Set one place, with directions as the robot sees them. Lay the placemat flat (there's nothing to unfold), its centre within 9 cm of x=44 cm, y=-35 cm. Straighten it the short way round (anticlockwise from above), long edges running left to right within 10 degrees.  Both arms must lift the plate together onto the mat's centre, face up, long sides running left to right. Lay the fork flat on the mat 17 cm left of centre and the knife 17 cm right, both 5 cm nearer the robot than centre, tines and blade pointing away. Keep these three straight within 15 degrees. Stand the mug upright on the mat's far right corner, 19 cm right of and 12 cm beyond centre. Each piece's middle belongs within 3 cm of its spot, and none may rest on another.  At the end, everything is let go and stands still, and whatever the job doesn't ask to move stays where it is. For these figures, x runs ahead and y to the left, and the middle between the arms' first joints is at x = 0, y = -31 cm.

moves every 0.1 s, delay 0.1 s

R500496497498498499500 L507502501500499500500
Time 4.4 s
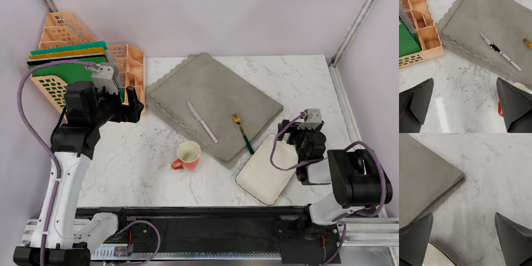C560 R578720387499522598600505500086 L442664372528544586596490474086

R499493495496495498500 L514504501499498500500
R498485490494491496500 L527508503498496500500
R496477488492487494500 L535509506498493499500
R494479488491486493500 L531509508498490499500
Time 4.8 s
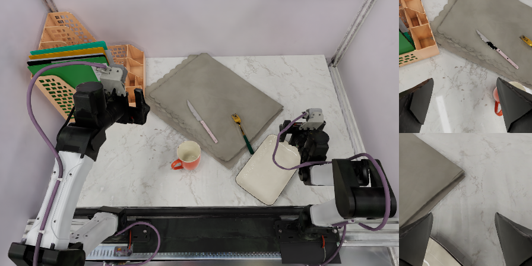C560 R579716384496525597600504503086 L450666371529547584596491472086

R493485487489484493500 L530510511499488499500
R492495484485483493500 L528509512500485498500
R492499481483483493500 L531509513501485498500
R491497485487486494500 L524506511502487498500
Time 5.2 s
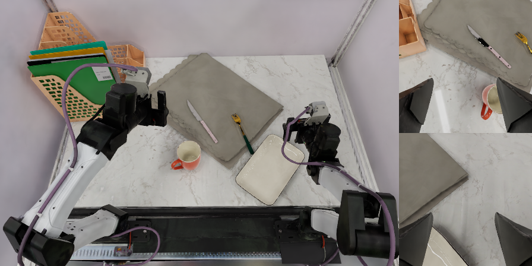C560 R579710381487534593599499514086 L463672372524551583597492477086

R490493484488485494488 L523506512502487497479
R491493483488484494488 L525505513503486497479
R493489483488483494491 L532508513502486497484
R494488486491486495500 L529504511502489496500
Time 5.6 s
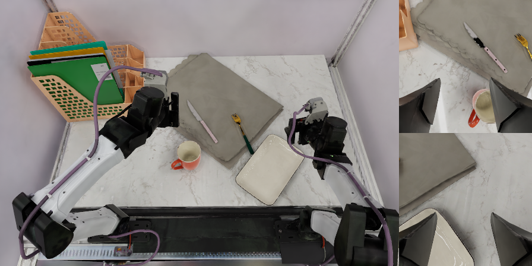C560 R578707378479544587597496526074 L472679373516554582599495484066

R492489484491485495476 L528500512503488495473
R491491482490485494476 L529494513505488494474
R492487481490483494482 L536495514505487494481
R494487485492486495500 L532497511504490494500
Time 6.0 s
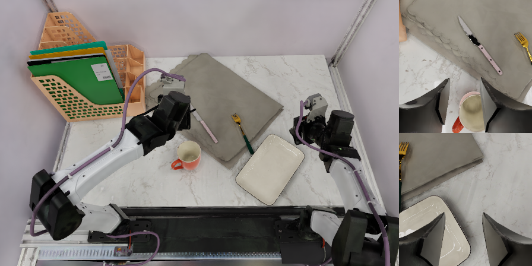C560 R577704374472553580593494537050 L482685374510556582599496490040

R493487483492485495486 L530501511504489495488
R492490481490485495487 L529501512504489495488
R492489480489483495491 L535502514504488495491
R493491484491486496500 L530501511503490495500
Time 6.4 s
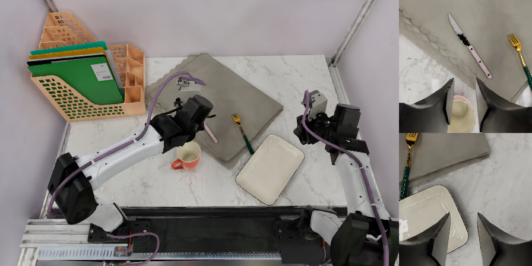C560 R576699371466560573588492547037 L492690376505557582600496497028

R493493482490486496500 L529504509503490495500
R492494480489485496500 L528506509502489496500
R493490479489483496500 L534509509502489497500
R493491483491486497500 L527508508501491498500
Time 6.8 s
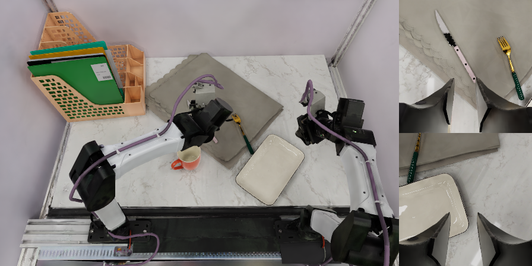C560 R576697367463568563582492557037 L503695378502557582600493503028

R493493481490485497500 L526512505501491499500
R492494479489485497500 L524511506501490499500
R492491478488484497500 L531512508501489498500
R492492481491486498500 L524511507501490499500
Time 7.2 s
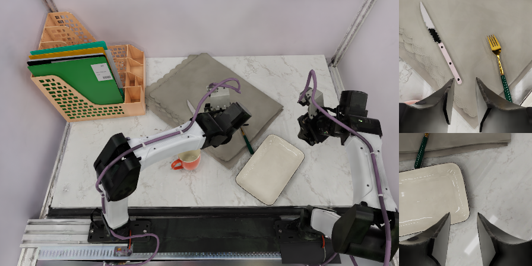C560 R576694364460575553575493566037 L513701379498558581599493508028

R492493479490486498500 L523515504500491500500
R492494478489485497500 L522516504500491501500
R492492478488484496500 L527516506501490500500
R492493481490486497500 L521515504501492501500
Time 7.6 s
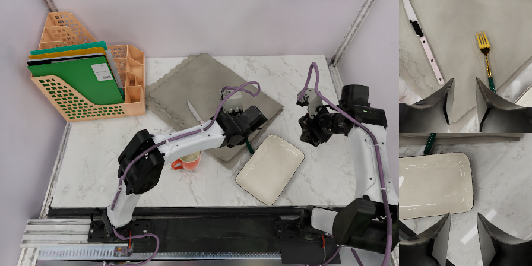C560 R576692360458580542567496574037 L523708381494560580599492514028

R492495479490486497500 L516515502500492502500
R494497479490487497500 L511511503501492502500
R495496481491488496500 L512506505502492500500
R495497483491489497500 L509507504502493501500
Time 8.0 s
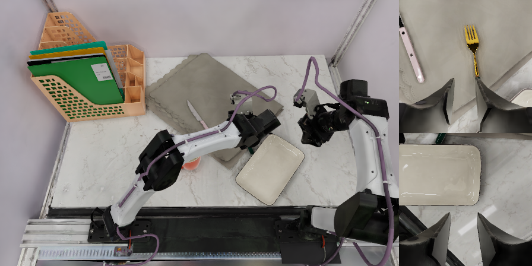C560 R575691357457584532559500581037 L530714381490561578598492518028

R495497484492490497500 L506507502501494502500
R495497486493492498500 L504504502501495502500
R496497487494492498500 L502501502502496502500
R496497488495493498500 L501500502502496502500
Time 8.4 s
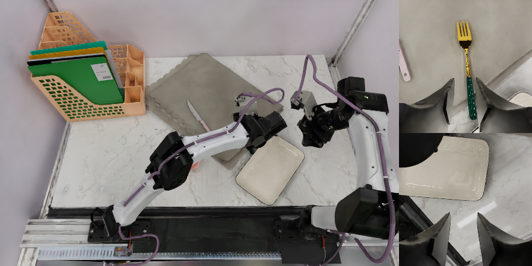C560 R575690354457587525554502584037 L533718381488563577598493521028

R496497489495493499500 L502500502502496502500
R496497489495493499500 L503500503502496502500
R496497490495494499500 L502502502502496503500
R496497491496495499500 L498500502502497503500
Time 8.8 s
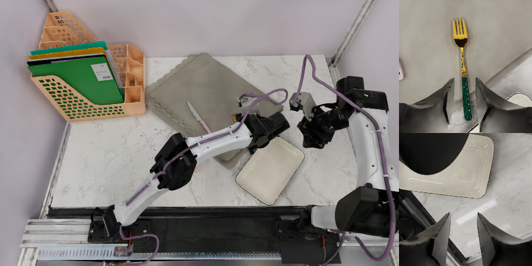C560 R575690353458588522551503586037 L536720382487563577597492522028

R495497492496495500500 L496498501503497503500
R496498493497496500500 L494496501503497503500
R496497494497496500500 L494495502503497503500
R496498494497497500500 L495495502503498502500
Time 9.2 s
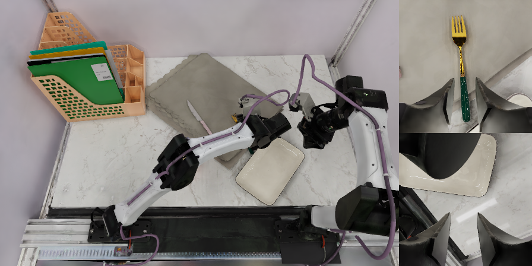C560 R574690352458588520550504586037 L536720381486563576597493523028

R496498495498497500500 L495495502503498502500
R498499496 L497495502503498502500
R499500497 L497496501
L499497501
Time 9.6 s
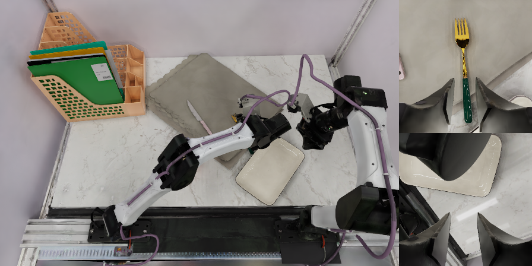C560 R574689351457589517548506588037 L535719382484561578597494524028

hold
hold
hold
hold
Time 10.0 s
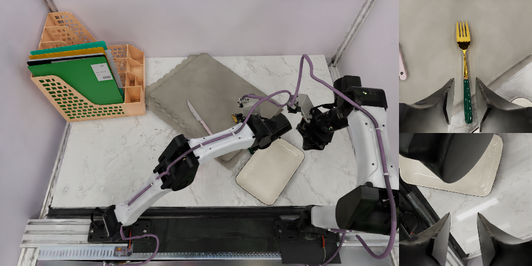C560 R574689351457589517548506588037 L535719382483560578597495525028

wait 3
L501503500499500499500
L501506500498499498500
L501508500498499498500
L501510500497499497500
L502511499497499497500
L503511499497499497500
L503513498496499496506
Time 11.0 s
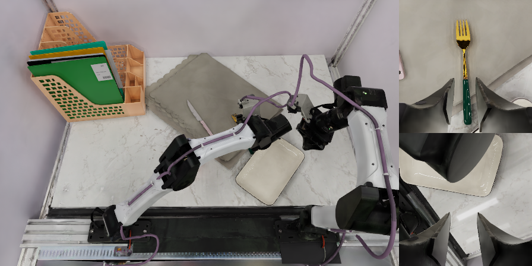C560 R574689351457589517548506588037 L535720382483561578596494526028

L503515499496499496506
L503513499496499496505
L503514499496499496500
L502516500495499496500
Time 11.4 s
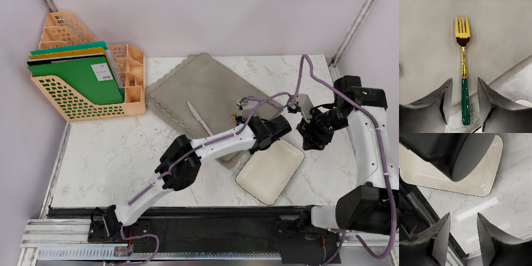C560 R574689351457589517548506588037 L535722382483562577596492527033

L502516500495499496500
L502516500495499496505
L501516501495498496505
L500515502496498496500
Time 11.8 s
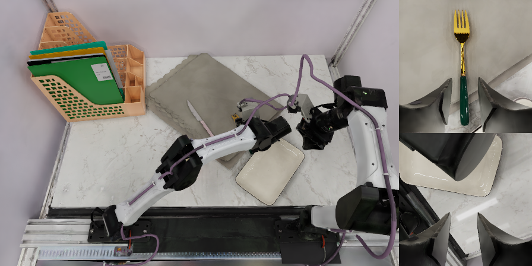C560 R574689351457589517548506588037 L536725381484564575596491528038

L500516502496498496500
L499515503497499497500
L498515503497499497500
L497517503497499498500
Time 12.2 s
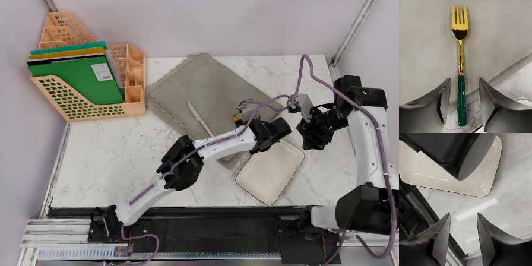C560 R574689351457589517548506588037 L537727381484565575595489529038

L496518502496499499500
L497516503497499498500
L496518503497499499500
L496519502497499499500
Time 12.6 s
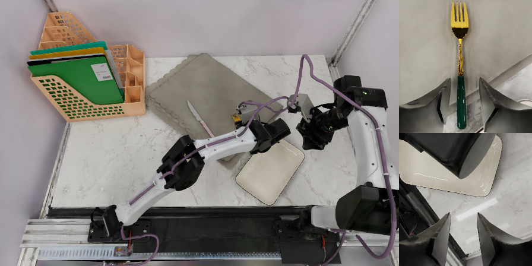C560 R574689351457589517548506588037 L537729381485565575595489529038

L496519502497499499500
L495520502497499499500
L495520502497499499500
L495520502497500499500
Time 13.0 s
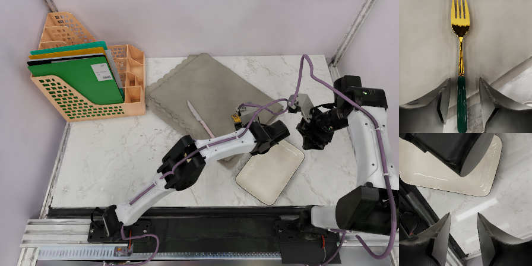C560 R574689351457589518548505588037 L537732381484565574595489529038

L496519503497500499500
L500500500500500500500
L500500500
hold
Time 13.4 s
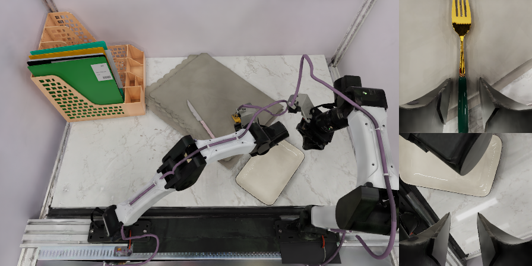C560 R574689351457589518548505588037 L537732381485565575595489529038

hold
L499502500500500500472
L499503500500500500472
L500503500499500500475
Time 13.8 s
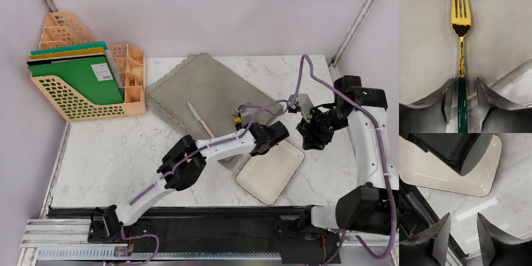C560 R574689351457589518548505588037 L537732381484564575595489530012

L500503500499500500494
L500503500499500500495
L500503500
L500503500
L500496500499500500490
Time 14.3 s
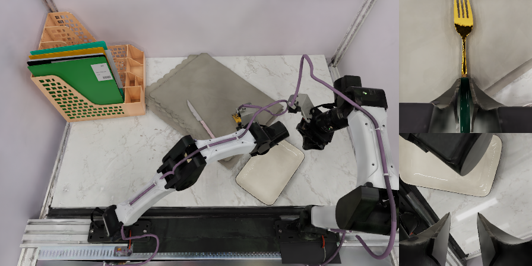C560 R574689351457589518548505588037 L537732381484564575595489530010

L500489500
L500478500
L499466499
L499460499
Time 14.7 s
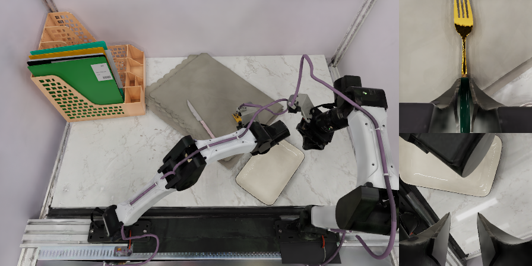C560 R574689351457589518548505588037 L538729381484565575595489530010

L497460499
L497471498
L495485497
L494496497
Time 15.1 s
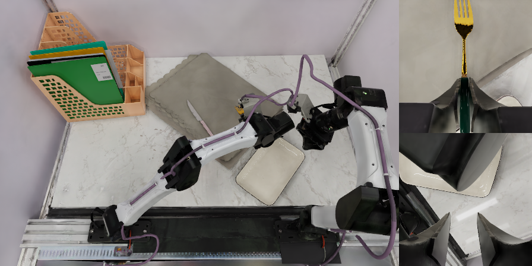C560 R574689351457589518548505588037 L539719382486564575595487529010

L495501497
L497499498
L498497499
L499495499
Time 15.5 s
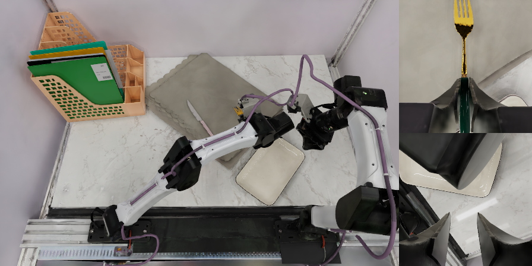C560 R574689351457589518548505588037 L537720381484565574595490530010

L500495500
L500495501
L500495501
L500495501
L500495501
L500495501
L500495501
L500495501
L500495501
L500495501
L500495501
L500495501
L500495501
L500496501
L500496501
L500496501
L500497500
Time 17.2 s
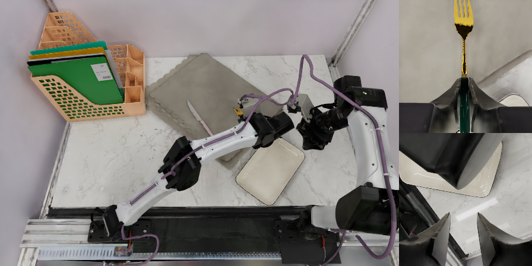C560 R574689351457589518548505588037 L537719381484565574595490530010

hold
hold
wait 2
R495497505 L496505504500502500490
R490495509499500499500 L491508508499504500490
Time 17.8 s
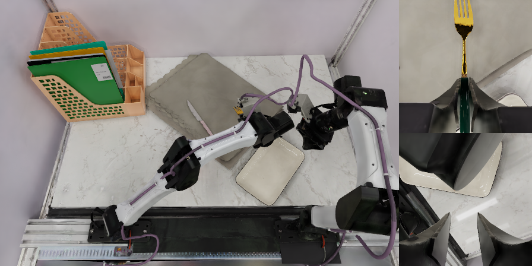C560 R573689351457589517547506588037 L537719381484565574595489530010

R480492518 L481510516498508502490
R473490528498501497500 L478509525498512502490
R476490529499502497500 L482506525499513502490
R474493529499504496500 L483504527500515501490
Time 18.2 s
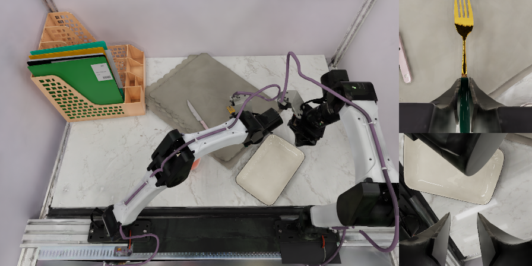C560 R565688355457590513543507590037 L527722386486568572596493526010

R473495528500505496500 L485503526500518502490
R467494530501505496500 L482504526499520503490
R476495525501505497500 L490501521500516502490
R475498523502506498500 L488500524501517501490
